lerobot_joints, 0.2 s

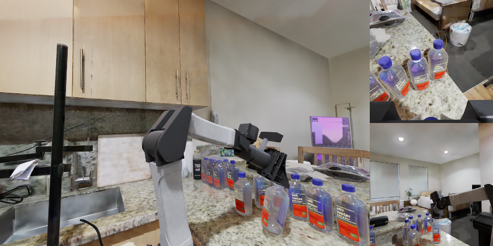R joints 8 82 67 -17 29 19, 415 -17 185, 79 -39 -47, -45 -89 -2, 27. Camera -128 -317 376, 48 87 6, 88 -48 -3
{"j1.pos": 7.5, "j2.pos": 82.5, "j3.pos": 67.5, "j4.pos": -17.2, "j5.pos": 29.3, "j6.pos": 18.6, "grip.pos": 36}

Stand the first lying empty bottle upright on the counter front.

{"j1.pos": 8.7, "j2.pos": 81.9, "j3.pos": 57.8, "j4.pos": 4.7, "j5.pos": 34.3, "j6.pos": 11.0, "grip.pos": 0}
